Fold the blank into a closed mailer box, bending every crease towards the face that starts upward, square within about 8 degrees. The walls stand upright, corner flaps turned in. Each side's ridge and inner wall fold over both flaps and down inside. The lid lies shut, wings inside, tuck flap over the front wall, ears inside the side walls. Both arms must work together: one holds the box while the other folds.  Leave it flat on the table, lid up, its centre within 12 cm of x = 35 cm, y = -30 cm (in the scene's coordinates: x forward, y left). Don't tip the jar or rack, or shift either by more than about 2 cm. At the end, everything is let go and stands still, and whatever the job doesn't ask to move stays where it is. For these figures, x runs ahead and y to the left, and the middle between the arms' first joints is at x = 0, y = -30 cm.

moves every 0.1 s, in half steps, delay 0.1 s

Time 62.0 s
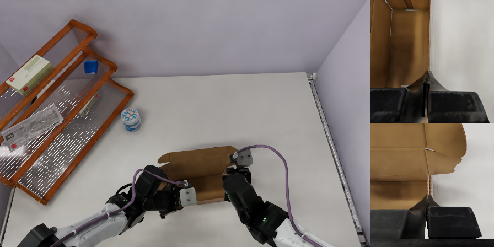C562 R535708314486561578599502515001 L504721294582556513515500401002

R510498504499500488499
R510498504498500490499
R508498502498500492499
R506500502
R504500500
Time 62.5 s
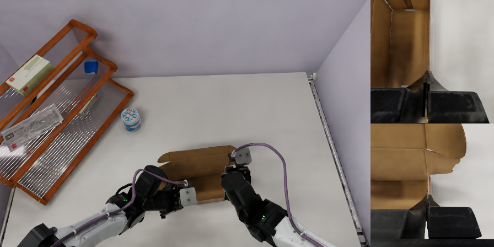C562 R536708314489562578599498515001 L504720295582556513516501401002

hold
hold
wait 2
R500500500500500500540
R500500500500500500540
R500500500500500500540
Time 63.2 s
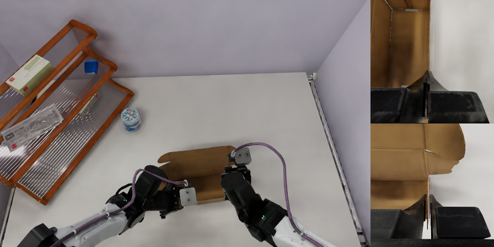C562 R536708314490562578599497515023 L504721294582556513516500401002

R500500500500500500518
R500500500500500500513
R500500500500500500506
hold
hold
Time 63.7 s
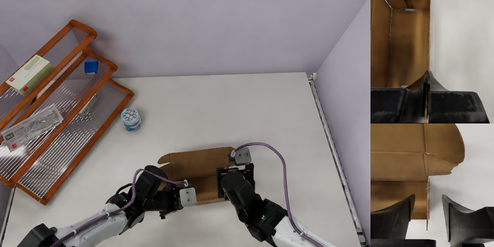C562 R536708314490562578599497516055 L504721294582556513516500401002

hold
R494498500495492512500
R488494499493486524500
R480490497490478536500
R472484493492472544500
R463482486492466548500
R459490480492464548500
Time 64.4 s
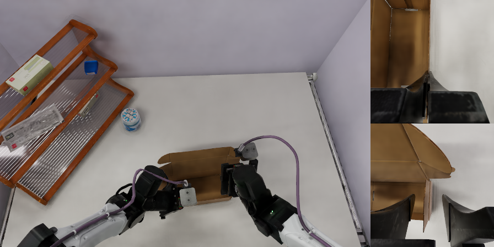C562 R536706316478563575597511520055 L504721294582556513516500401002

R457500476492470534500
R453502474495476524500
R451500474497482514500
R453502476499486512500
R455506480500490510500
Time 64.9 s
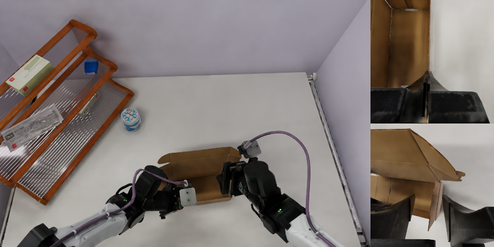C562 R532704315462561569593524529055 L504721294582556513515500401002

R461510486500494510500
R462514488498496508500
R466514490500498508500
R468514493502500508500
R470514495502500508500
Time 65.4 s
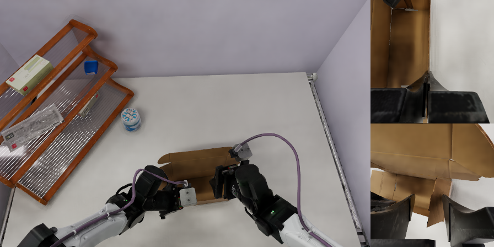C562 R527706313459562567591526532055 L504721294582556513515500401002

R486506503504506500500
R504502510506510492500
R515492515509516486500
R521486519509516482500
R527488515509516476500
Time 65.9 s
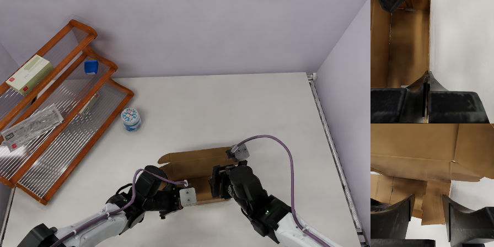C562 R527707314465562570594521528055 L504721294582556513515500401002

R534496510507516470500
R542506500508516466500
R546508498506516462500
R534518498505512472500
R522526499503508482500
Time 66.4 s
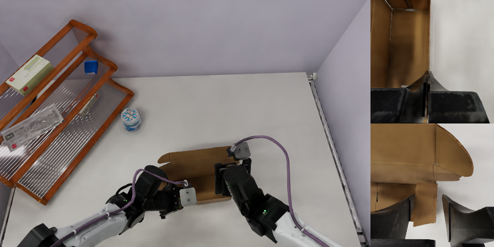C562 R533706316482562576598504520055 L504721294582556513516500401002

R512536499502504490500
R506544496
R504544494
R508548492
R508544492
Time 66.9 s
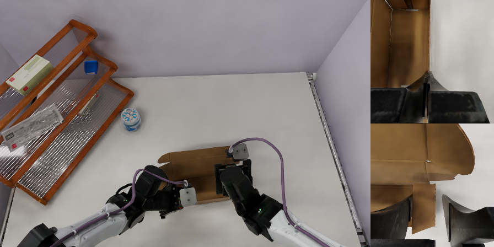C562 R535711317489563577599497517055 L504721295582556513516501401002

R508540494
R512540495
R516540497
R516538495
R514532495
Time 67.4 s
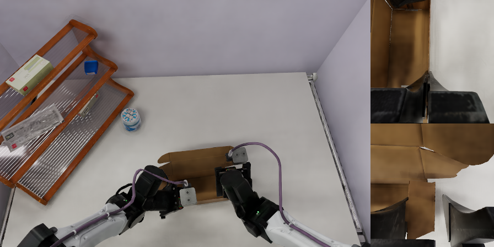C562 R537716317489562578599496517055 L504721295582556513516501401002

R502526492500496502483
R494520490500496504483
R490520490498496502470
R491520488498496502481
R489520487498496502473
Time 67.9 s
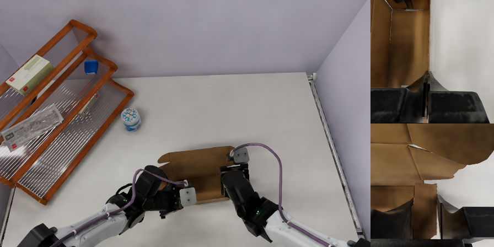C562 R538717318490561578599496516030 L504721295582556513516501401002

R483520487496496504480
R481520485496496508485
R495526486492500504500 L500500494
R497526484492500504500 L500500494
R497526484492500504500 L500500494
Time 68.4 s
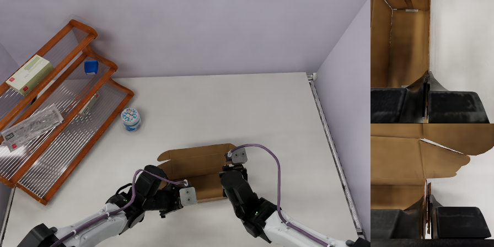C562 R536716319489559580598495517008 L503721295582556515516502401002

R497526484492500504500 L500500494
R497526484492500504500 L500500494
R497526484492500504500 L500500494
R497526484492500504500 L500500494
R497526484492500504500 L500500494
R497526484492500502500 L500500494
R497526484492500502500 L500500494
R497526484492500502500 L500500494
R497526484492500502500 L500500496
R497526484492500502500 L500500496
R497526484492500502500 L500500494
R497526484492500502500 L502500494
R497526484492500502500 L500500494
R497526484492498502500 L500500496
R497526484492498502500 L500500496
R497526484492498502500 L500500496
R497526484492498502500 L500500496
R497526484492498502500 L500500496
R497526484492498502500 L500500496
R497526484492498502500 L500500496
R497526484492498502500 L500500496
R497526484492498502500
R497526484492498502500
R499512488492500504516
R500496490492500504516
R497486486489494512521
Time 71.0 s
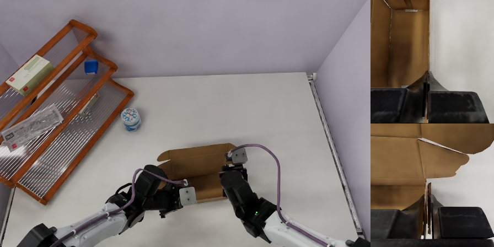C562 R536716319489560579598495517017 L503721295582556514516501401002

R491472484489488522509
R487462483491484532514
R481454483492482538509 L500500508
R475458481490478538514 L499500512506494502499
R473466475488476538508 L499500518508494502499
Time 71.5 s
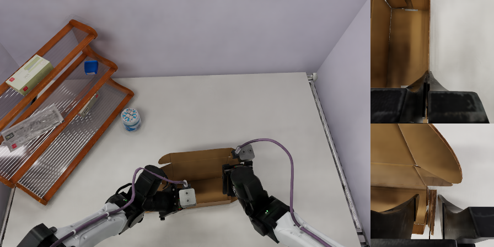C562 R537711318479561576598506521040 L504721293583556509513497401002

R471468471486476537514 L497500518508494502499
R471466471488476538509 L497498520508492502499
R473472475491480530506 L497498520508492502499
R475482479493484522500 L497498518508494500499
R479492483493488516500 L497498514506494500499
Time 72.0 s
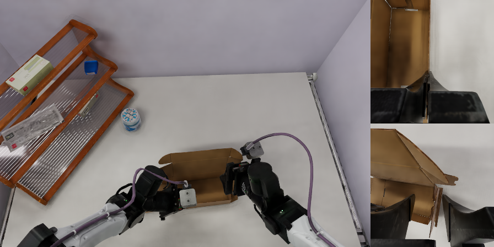C562 R536706316463560571593523529055 L504721293582556511514498401002

R481492485495492512500 L498500510
R484492489498494510500 L500500504
R486490491500496510500
R490490494500498508500
R492492496500498506500 L498502496
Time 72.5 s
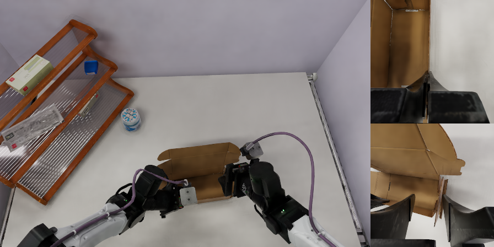C562 R534706314459561568591527531055 L504720295582556514516501401002

R496496498 L498502496
L498502494
L498502494
L498502494
L498502494
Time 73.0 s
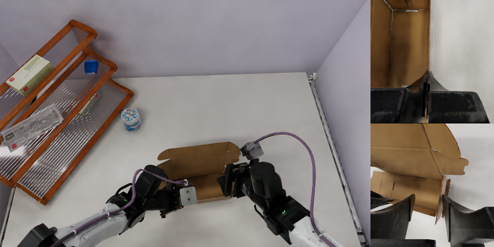C562 R533705314457560568590529532055 L504720295582556514516501401002

L500502494
L500502494
L500500496
hold
hold
